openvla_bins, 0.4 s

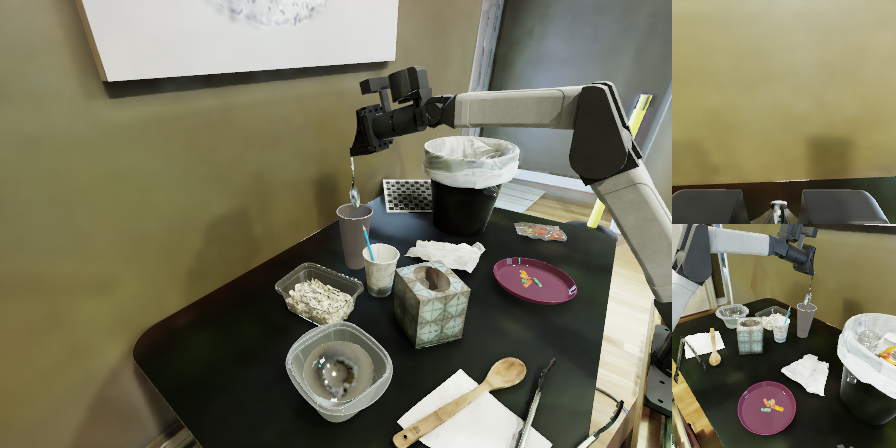R 48 -174 798, -69 -1 72, 68 -36 64, 8. Camera 546, -3 -89 -46

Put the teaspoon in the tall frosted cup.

126 163 150 124 130 123 0
